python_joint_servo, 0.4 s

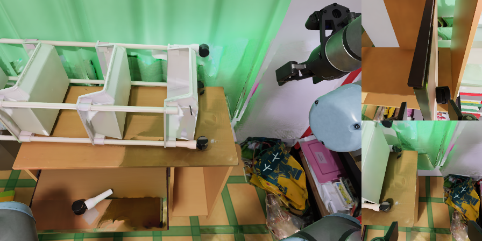R joints -71 -54 -112 -78 81 16, 376 -360 412, 46 0 -89, 1 -100 1, 88. L joints 25 -140 -139 -69 70 84, 188 431 -97, 69 -70 -19, 15 -11 98, 55. Camera -56 -12 847, 60 -9 -80, -9 -100 4
right.servo_j([-1.237, -0.944, -1.951, -1.365, 1.417, 0.283])
right.gripper.move(0.088)
left.servo_j([0.428, -2.447, -2.426, -1.209, 1.228, 1.469])
left.gripper.move(0.055)

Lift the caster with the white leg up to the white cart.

left.servo_j([0.136, -1.892, -2.558, -1.273, 1.285, 0.909])
left.gripper.move(0.054)
